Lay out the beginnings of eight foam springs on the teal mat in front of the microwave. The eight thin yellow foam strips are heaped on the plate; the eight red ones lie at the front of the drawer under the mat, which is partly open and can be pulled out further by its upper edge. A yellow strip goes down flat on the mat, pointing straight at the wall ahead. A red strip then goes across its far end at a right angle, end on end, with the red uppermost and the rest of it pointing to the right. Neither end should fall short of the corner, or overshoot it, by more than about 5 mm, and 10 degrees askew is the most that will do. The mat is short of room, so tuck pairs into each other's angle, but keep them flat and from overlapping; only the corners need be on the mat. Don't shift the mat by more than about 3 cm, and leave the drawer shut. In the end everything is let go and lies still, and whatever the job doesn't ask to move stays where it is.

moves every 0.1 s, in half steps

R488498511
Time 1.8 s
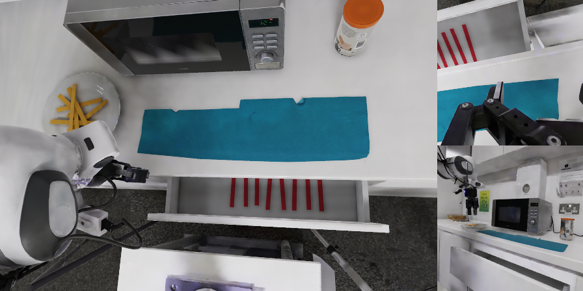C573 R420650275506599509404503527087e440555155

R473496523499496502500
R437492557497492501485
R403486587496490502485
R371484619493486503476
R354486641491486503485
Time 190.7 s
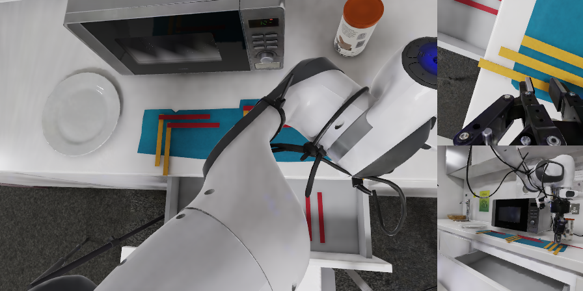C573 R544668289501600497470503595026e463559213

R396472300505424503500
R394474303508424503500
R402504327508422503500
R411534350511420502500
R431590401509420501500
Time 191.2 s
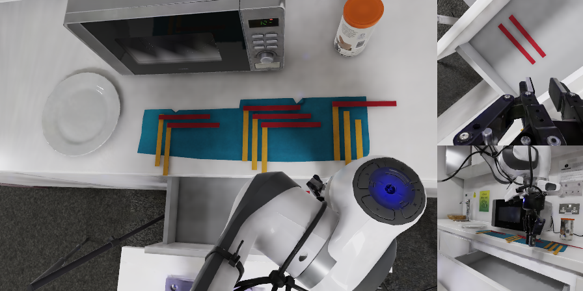C573 R525669253499600498424501565026e458551174

R448636440507420500500
R473672471503418499500
R494694487498414496500
R517698492494424494500
R539696492490434489500e505544824
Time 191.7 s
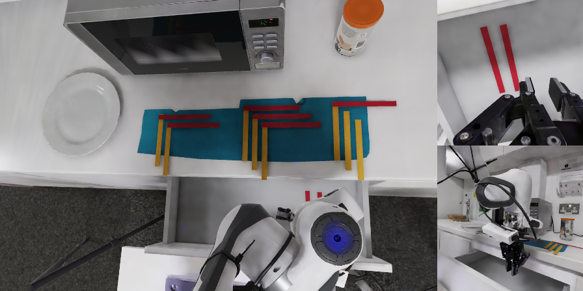C573 R513698249494600506402492520026e462553182

R557672489486452484500e501562801
R558656487485464483500e513576763
R551632488484476487500e524576706
R544604490485486493500
R542562501492494497500
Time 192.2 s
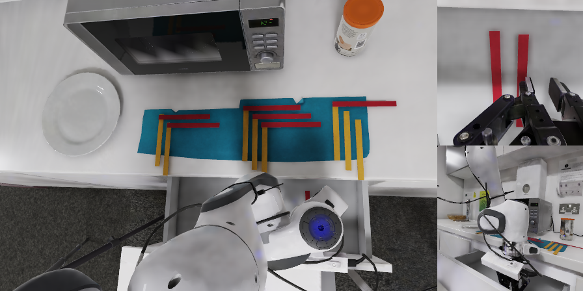C573 R515720246499600500400499501026e462560216

R538530511
R535512516
R528506516
R524506515
R522506514
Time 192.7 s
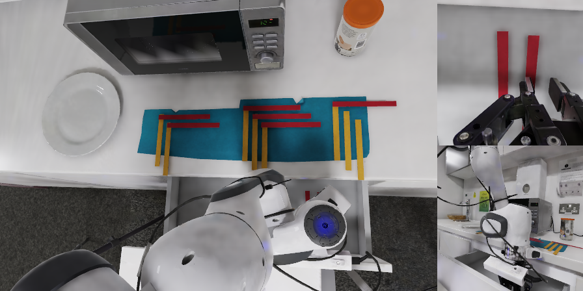C573 R518721246499600500400499500026e464562220

R520506510
R515508507
R508508503
R502506501
hold
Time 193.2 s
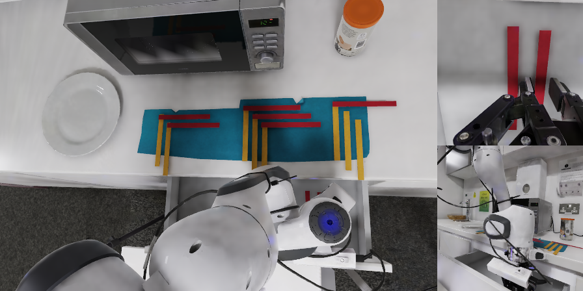C573 R521723247500600500400500501026e465563222

R496498500
R496496500
R496496500
R496496500
R496496500
R496496500
R497496501
R497494501
R497494501
R497494501
R497494501
R498496499
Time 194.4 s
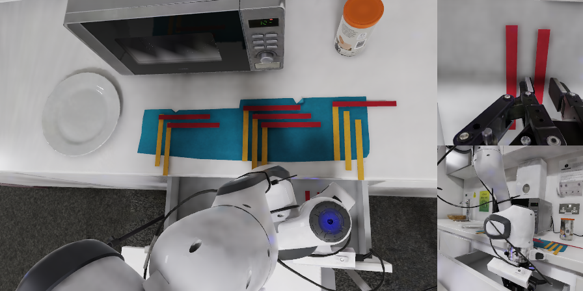C573 R520722248499600500400499501026e465563222

hold
R498500496
R499500494
R498500496
hold
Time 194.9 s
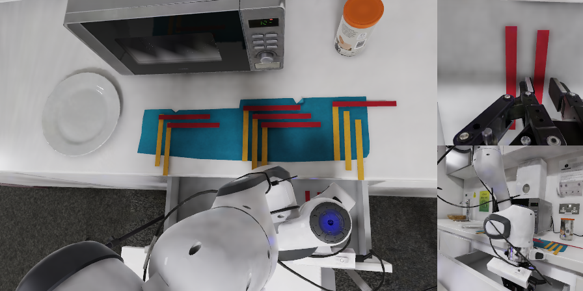C573 R520722247499600500400499501026e465563221

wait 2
R502502504
R506506506
R506510506
R506512506
R506516506
R506518506
R506522506
R507524504
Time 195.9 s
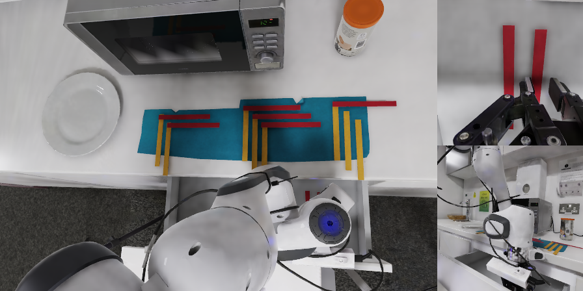C573 R519722248499600501400499501026e465563221

R509526504
R512528503
R514528504
R516530505
R517530506
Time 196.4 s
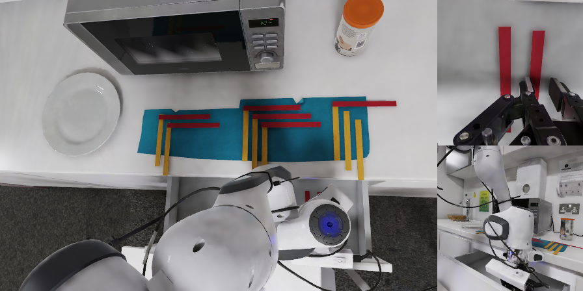C573 R518724247498600501400498501026e466563222

R500500500500500500500
hold
hold
hold
R500500500500500500474
R500500500500500500474
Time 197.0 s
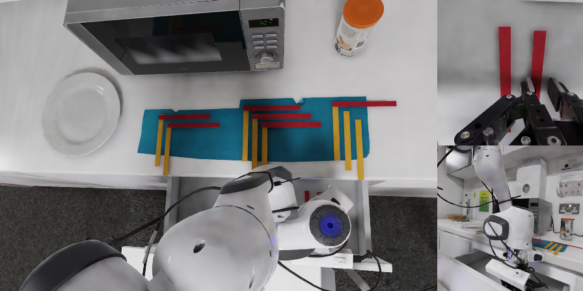C573 R518724247497600501400497501023e466563222

R500500500500500500477
R500500500500500500486
R500500500500500500489
R500500500500500500489
R500500500500500500489
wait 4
R500482500500504500490
R500464500500508500490
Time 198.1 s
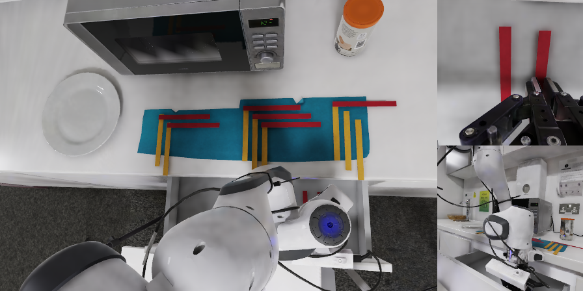C573 R519723247498600501400498501011e466562220

R500414500498534499490
R496370502498558496490
R487342506499584497490e478426272
R477328506503604499490e489436229
R476318504504622500490e491454216
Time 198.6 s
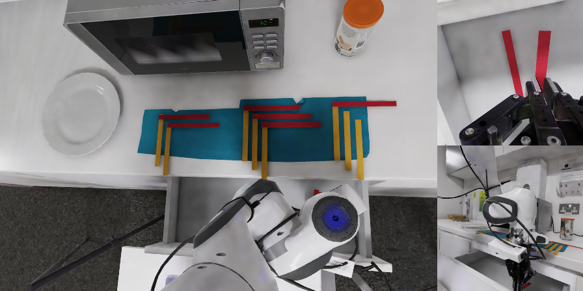C573 R521708248501600498403501522011e462555206

R484306499506636499490e480474221
R503282499504632498490e467490234
R521258497504624498490e454504258
R550264523503614495490e460506336
R571284553503600495490e473504421
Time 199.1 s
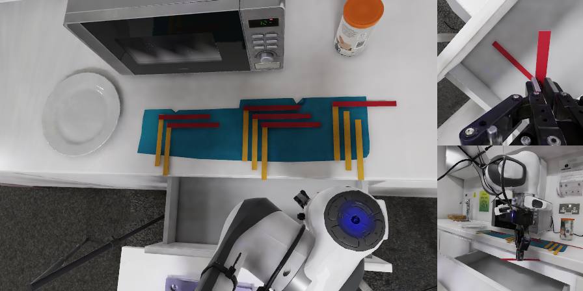C573 R522676250499600501437499577011e459552173

R584356602500584496490
R588434640496568500490
R589496676491562503490
R595530699486558503490
R605546710484556502490
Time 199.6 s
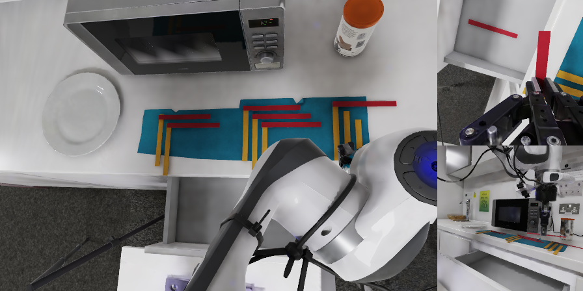C573 R536659271500600507475494597011e460552184

R611548715483554501490
R604550700486548500490
R594550687488544500490
R570560645490528501490
R553568610493516503490
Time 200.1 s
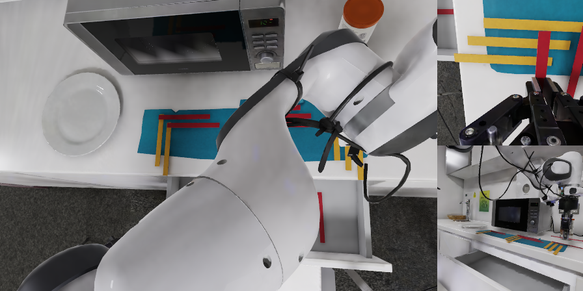C573 R552665299502600501502499600011e465563221

R531564574495508504490
R515558555498504503490
R503540543
R494526539
R492518538
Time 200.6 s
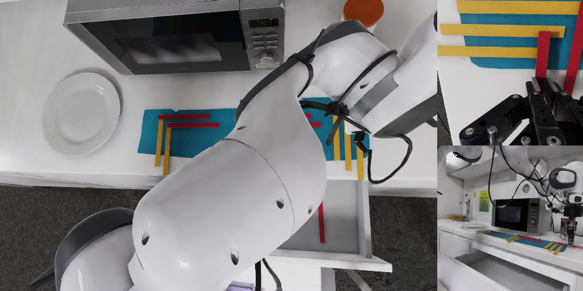C573 R556672303502600499504501600011e468569229

R491516537
R492516535
R490518534
R493518529
R497516519
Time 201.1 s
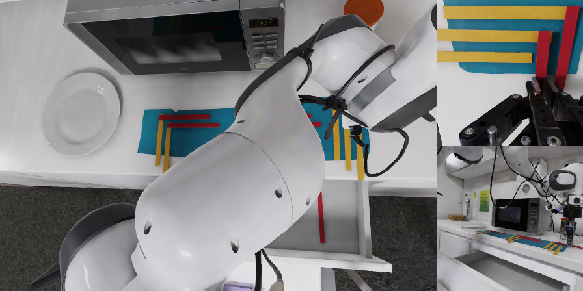C573 R555673306501600500504500600011e468570231

R501510510
hold
R501496498
R500492496
R498492496
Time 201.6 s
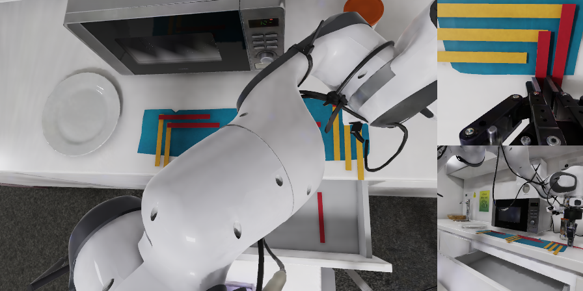C573 R555674308500600500504500600011e469572232

R496494495
R495496497
R495496497
R495496497
R495496497
R495496497
R495498497
R496500495
R496502495
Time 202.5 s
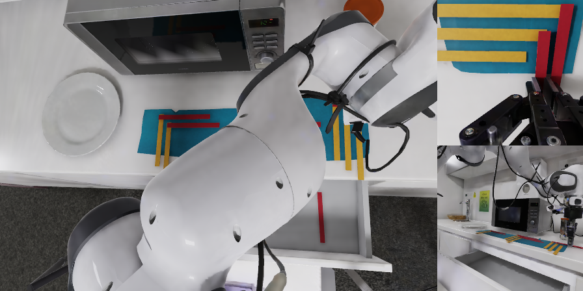C573 R555673308500600500504500600011e469572232

R496504495
R497502498
hold
hold
hold
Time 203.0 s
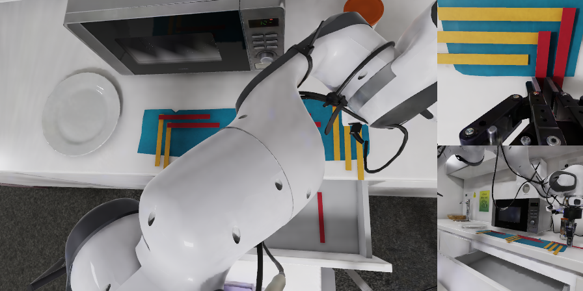C573 R555674307500600500504500600011e468571232

hold
hold
R504502500
R506502499
R504502498
R506500499
R504500500
R504500500
R504500500
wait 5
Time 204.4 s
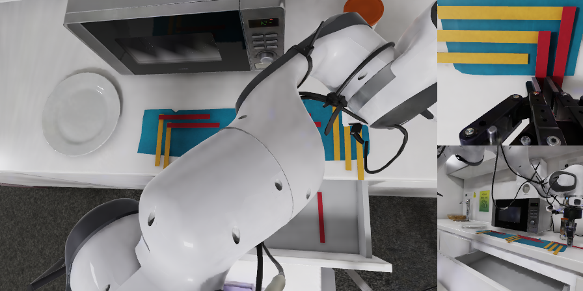C573 R555674307500600500504500600011e468571232

R501500498500500500515
R501500498500500500515
R501500498500500500515
R500500500500500500507
hold
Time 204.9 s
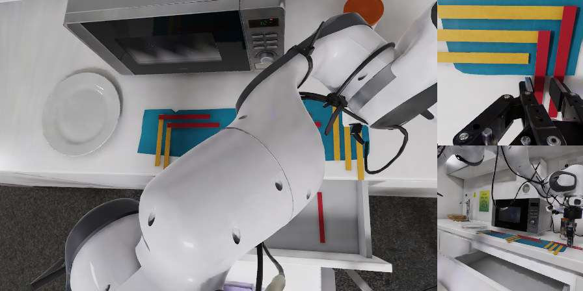C573 R555674307500600500504500600026e468571231

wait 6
R497488493500498500500
R494476484500494500500
R477470440500476500500
R458468399499458502500
R437466355501442503500
R420466329502432504500
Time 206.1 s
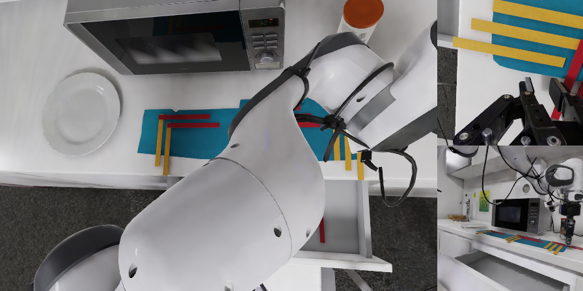C573 R554670297502600498487502599026e466565224

R407466316504426505500
R398466311506422506500
R393474315508420505500
R395482320508420505500
R403518352511418505500
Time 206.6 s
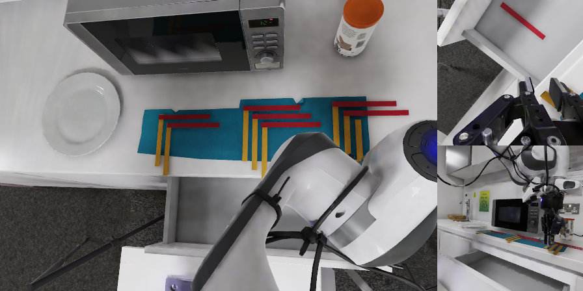C573 R539667259501600495438504578026e461552189

R417552382511416505500
R437606428509416504500
R454646461506418502500
R478676483503418499500
R497692493498418499500
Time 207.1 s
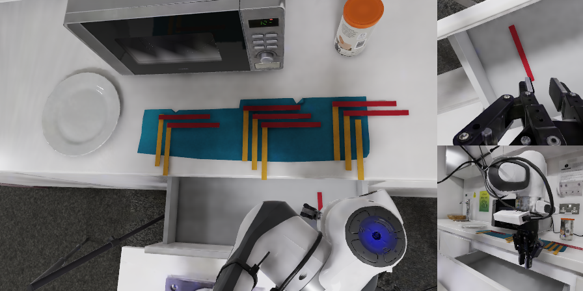C573 R526684247499600503408498538026e460552175

R517688496495430497500
R537640495491452492500e509540730
R546644492489456488500e519564729
R544630495488468490500
R540616497490480493500
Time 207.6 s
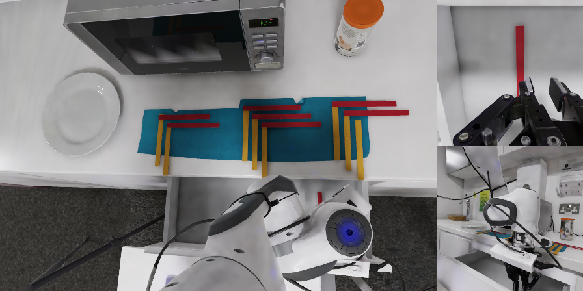C573 R524712246498600502400498503026e463557209

R538590501493490496500
R534566506
R532538509
R528520511
R526510515
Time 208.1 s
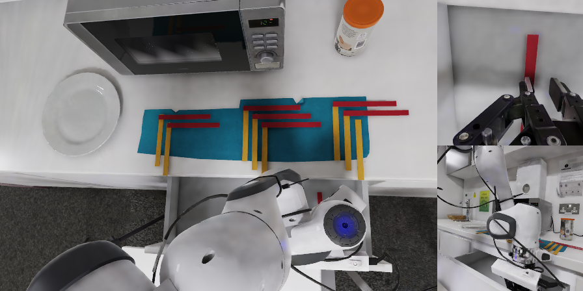C573 R526721245499600499400499498026e467563221

R522506514
R520508513
R518508509
R513508506
R506506502
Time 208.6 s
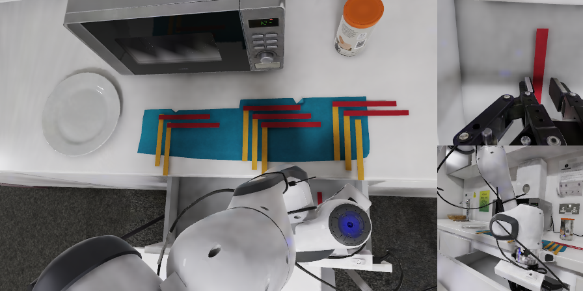C573 R528722247500600500400500500026e468564222

R502504501
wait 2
R497496501
R497496501
R497496501
R497496501
R497496501
R497496501
R497496501
R497496501
R497496501
R497496501
R497496501
R498496499
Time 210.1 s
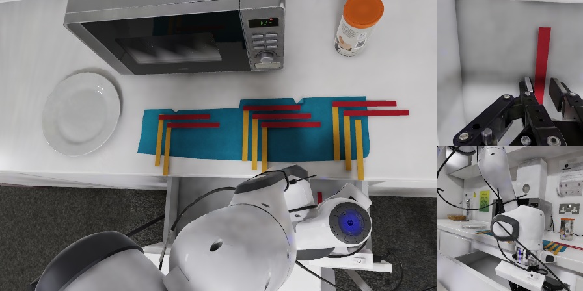C573 R529722247500600500400500500026e468565223

hold
R497498498
R498500496
R496500495
R496500495
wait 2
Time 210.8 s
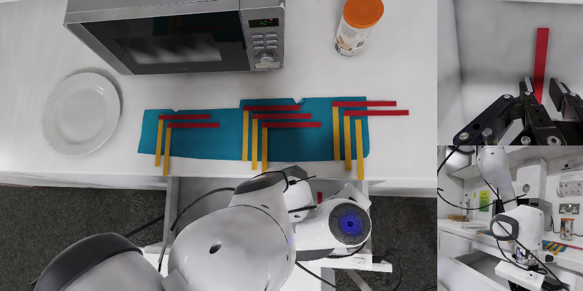C573 R528722247500600500400500500026e468565223

R504502500
R509506504
R509508504
R509512504
R509514504
R509518504
R509520504
R508524505
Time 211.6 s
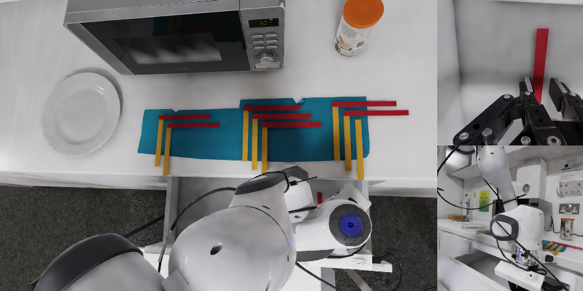C573 R528722247500600501400500500026e469565223

R511526505
R511528505
R514530504
R516530505
R517530506
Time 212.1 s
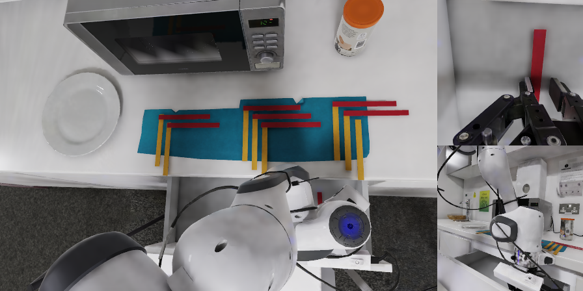C573 R527724247498600501400498500026e469565223

R517530506
R500500500500500500500
hold
hold
hold
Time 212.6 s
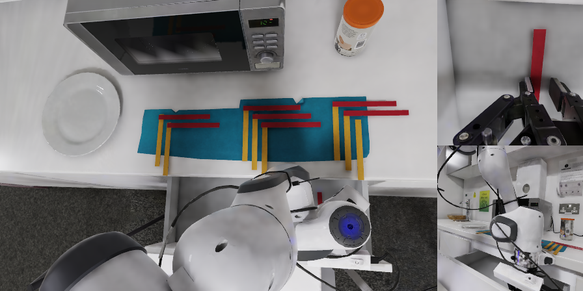C573 R527724247498600501400498500026e469565223

R500500500500500500474
R500500500500500500474
R500500500500500500477
R500500500500500500486
R500500500500500500489
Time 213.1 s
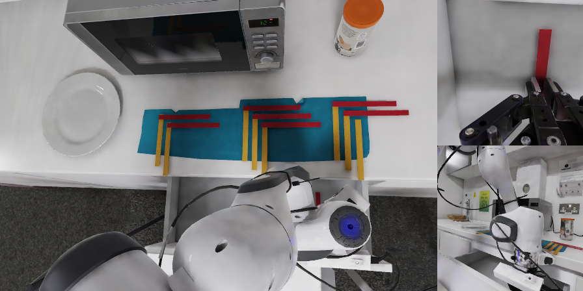C573 R527724247498600501400498500011e469565223

R500500500500500500489
R500500500500500500489
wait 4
R500484500500502500490
R500466500500506500490
R499422502498528499490
R493426503499530502490
R487392506500550500490
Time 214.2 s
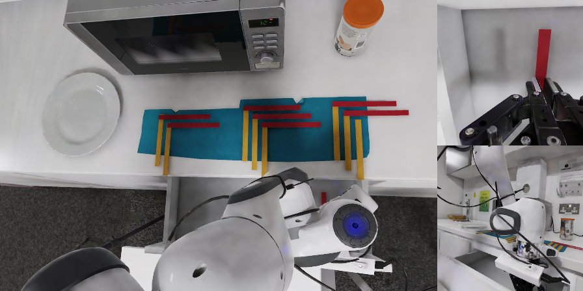C573 R530717246500600500400500507011e465562219

R482376503502570501490
R483358501500590500490e492438288
R482346503503608502490e501450258
R484334502505624503490e499466250
R500310500504620500490e489482255
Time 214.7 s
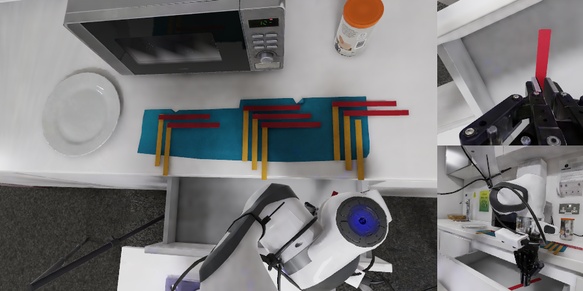C573 R527697247499600498412500548011e462553194

R517288499504612498490e475494272
R545284515502604497490e473500335
R567292536502594494490e475502406
R585352579500580493490
R597418615493572493490
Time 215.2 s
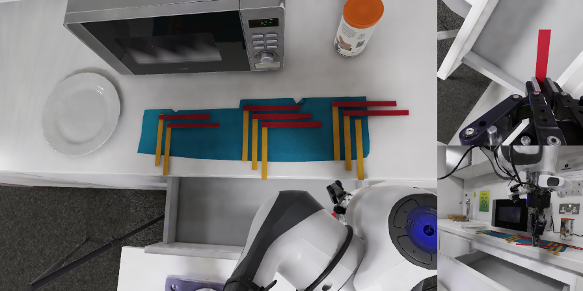C573 R532666252498600505448495585011e460552168

R601476650488566497490
R609512675482564498490
R618532686479560496490
R625540690477558495490
R618546676480552494490
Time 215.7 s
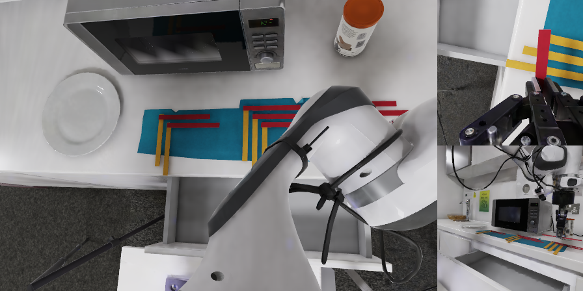C573 R548661282498600507487493599011e463556204

R607552659483548496490
R583562618485532497490
R566570583488520500490
R544566550490512501490
R529558533493510503490
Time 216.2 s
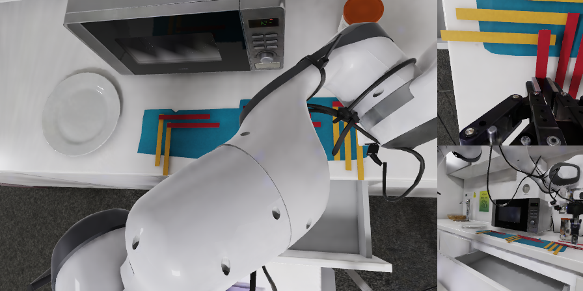C573 R560670299501600502501498600011e466568228

R516540522495508504490
R510526518495506504490
R505518518496506502490
R504516517498506503490
R504518517498506503490
